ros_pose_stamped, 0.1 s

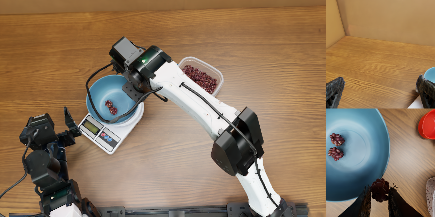R 363 97 142, 20 16 -97, 73 -68 4, 18. L 275 344 181, 95 27 -17, 27 -96 0, 90. Camera 31 28 897, 34 0 -94, -3 -100 -1
right_pose: {position: {x: 0.3632, y: 0.0969, z: 0.1419}, orientation: {x: -0.909, y: -0.397, z: -0.124, w: 0.034}}
right_gripper: {position: 0.0182}
left_pose: {position: {x: 0.2753, y: 0.3437, z: 0.1805}, orientation: {x: -0.758, y: -0.105, z: -0.637, w: 0.089}}
left_gripper: {position: 0.0896}

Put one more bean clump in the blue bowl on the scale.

right_pose: {position: {x: 0.3449, y: 0.1266, z: 0.1641}, orientation: {x: -0.910, y: -0.379, z: -0.152, w: 0.069}}
right_gripper: {position: 0.0153}
left_pose: {position: {x: 0.2752, y: 0.3436, z: 0.1804}, orientation: {x: -0.759, y: -0.105, z: -0.637, w: 0.089}}
